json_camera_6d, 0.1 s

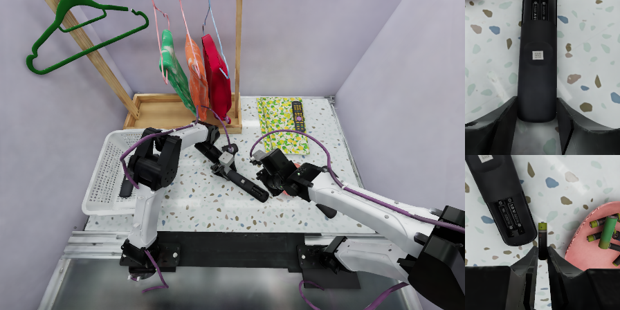R 147 122 657, -18 12 98, 76 -61 22, 9. L -4 82 732, 74 66 14, -56 72 -41, 46. Camera 703, 0 -47 -88
{"right": {"position": [0.147, 0.122, 0.657], "rotation": [-0.620, -0.785, -0.017, 0.764, -0.608, 0.217], "gripper": 0.009}, "left": {"position": [-0.004, 0.082, 0.732], "rotation": [0.374, -0.223, -0.900, -0.563, 0.716, -0.412], "gripper": 0.046}}

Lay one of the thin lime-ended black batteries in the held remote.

{"right": {"position": [0.119, 0.114, 0.652], "rotation": [-0.681, -0.724, -0.109, 0.667, -0.675, 0.317], "gripper": 0.000}, "left": {"position": [-0.004, 0.082, 0.732], "rotation": [0.374, -0.224, -0.900, -0.563, 0.716, -0.412], "gripper": 0.000}}
